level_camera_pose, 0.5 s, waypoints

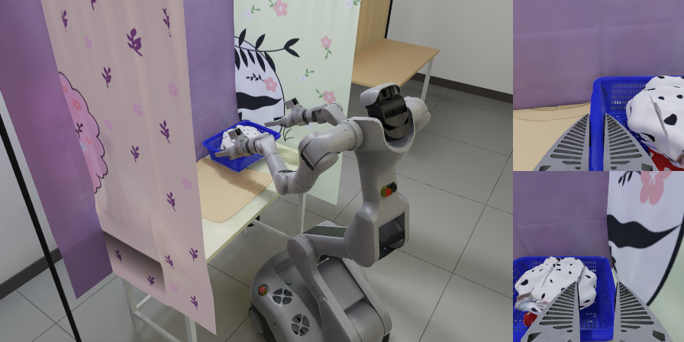R 76 1097 2047, -66 46 59, 66 0 75, 65. L -182 1181 1880, -64 51 57, 66 1 75, 23. Base. Camera 1282, 0 56 83, 100 0 0
R519774762434546559566500575065 L455795720436551557566501575023 B500500500

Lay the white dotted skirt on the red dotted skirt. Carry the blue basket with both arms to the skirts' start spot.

R519774762434546559566500575066 L460795722433552553562500578000
